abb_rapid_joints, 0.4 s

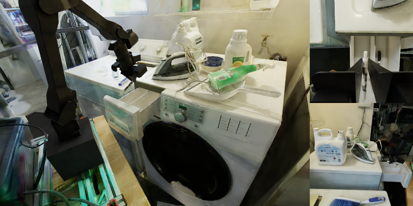R joints 30 101 65 -38 1 6, 321 183 42, 25 12 -96, 41 -91 0, 7. Camera 97 -487 358, 37 75 -55, 87 -49 -7
MoveAbsJ [30.3,101.4,64.9,-37.7,1.4,5.8], vmax, fine, tool0;
g_MoveTo 6.8;

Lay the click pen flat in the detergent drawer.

MoveAbsJ [30.2,111.3,58.3,-21.3,1.2,5.8], vmax, fine, tool0;
g_MoveTo 0.0;
